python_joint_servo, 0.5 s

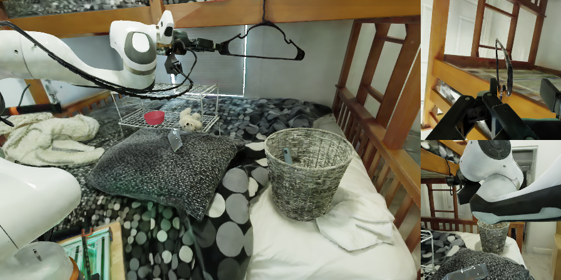R joints -55 -55 75 -121 4 176 41, 587 389 546, 98 -3 -20, 0 99 -15, 56. Camera 247 -357 623, 32 81 -49, 92 -40 -5
arm.servo_j([-0.952, -0.968, 1.314, -2.116, 0.069, 3.065, 0.715])
arm.gripper.move(0.056)

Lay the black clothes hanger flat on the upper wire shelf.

arm.servo_j([-1.027, -0.963, 1.354, -2.061, 0.076, 3.086, 0.735])
